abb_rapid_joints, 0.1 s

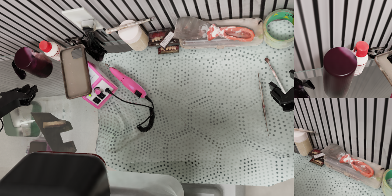R joints -12 102 -44 -117 -99 -104 139, 265 -303 176, 54 43 -73, 53 -84 -10, 41. L joints 16 -118 52 125 127 97 -155, 269 342 111, 56 -15 -81, -15 -99 7, 18. Camera 140 -201 855, 13 26 -96, 3 -96 -26
T_ROB_R: MoveAbsJ [-12.0,102.1,-44.3,-117.4,-99.1,-104.5,138.7], vmax, fine, tool0;
T_ROB_R: g_MoveTo 40.5;
T_ROB_L: MoveAbsJ [15.9,-117.6,51.8,125.3,127.1,97.3,-154.8], vmax, fine, tool0;
T_ROB_L: g_MoveTo 18.2;

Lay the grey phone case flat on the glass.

T_ROB_R: MoveAbsJ [-10.2,102.2,-46.4,-118.4,-100.4,-104.9,140.6], vmax, fine, tool0;
T_ROB_R: g_MoveTo 40.4;
T_ROB_L: MoveAbsJ [15.5,-115.7,55.7,127.6,129.7,97.3,-160.6], vmax, fine, tool0;
T_ROB_L: g_MoveTo 17.9;
